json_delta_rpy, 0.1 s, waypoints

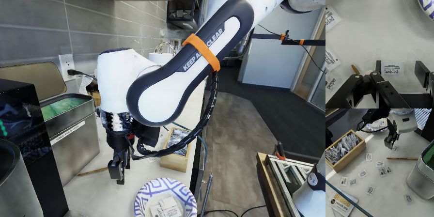R 581 169 30, -1 1 -100, -25 97 1, 55. Camera 377 469 400, 28 -87 -40, -94 -33 6

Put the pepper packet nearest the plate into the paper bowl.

{"arm": {"position": {"x": 12.3, "y": 2.7, "z": -14.0}, "rotation": {"roll": -0.6, "pitch": -0.7, "yaw": 0.4}}}
